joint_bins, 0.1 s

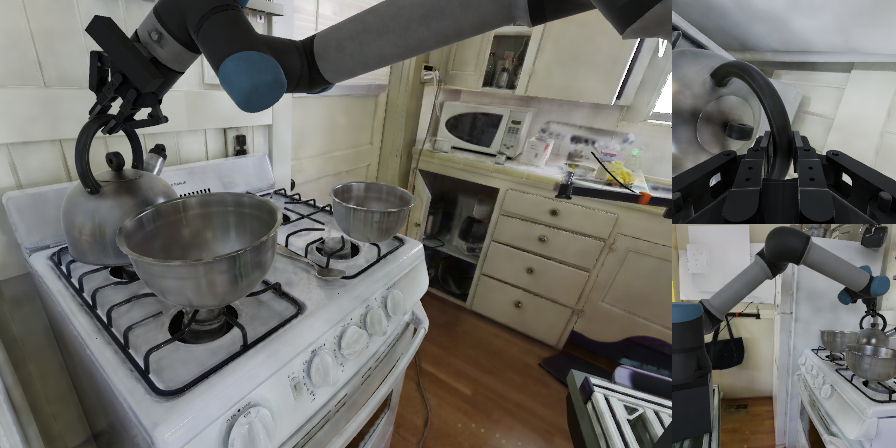R joints -193 -42 61 -154 -72 -110, 947 2 252, 73 16 -67, 64 19 74, 18. Camera 406 381 340, 31 -86 -41, -93 -37 6

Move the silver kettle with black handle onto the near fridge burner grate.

128 128 128 128 128 128 149
